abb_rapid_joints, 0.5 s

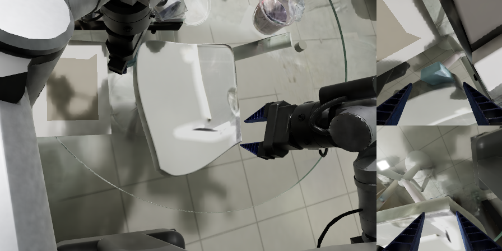R joints -3 -30 5 -122 -39 98 39, 267 -218 58, 9 15 -98, -96 29 -5, 57. L joints -81 28 -88 -49 105 56 -8, 453 43 50, 1 -20 -98, 90 -42 10, 93. Camera 147 195 720, 19 -37 -91, -8 -93 36
T_ROB_R: MoveAbsJ [-2.8,-29.7,5.0,-122.5,-39.0,97.5,39.0], vmax, fine, tool0;
T_ROB_R: g_MoveTo 57.3;
T_ROB_L: MoveAbsJ [-80.9,27.5,-88.4,-48.6,105.3,56.2,-8.3], vmax, fine, tool0;
T_ROB_L: g_MoveTo 93.2;

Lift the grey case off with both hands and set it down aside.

T_ROB_R: MoveAbsJ [-2.1,-31.6,9.1,-118.9,-38.4,91.3,40.1], vmax, fine, tool0;
T_ROB_R: g_MoveTo 49.3;
T_ROB_L: MoveAbsJ [-77.9,22.9,-88.1,-41.0,105.8,54.7,-3.8], vmax, fine, tool0;
T_ROB_L: g_MoveTo 84.5;
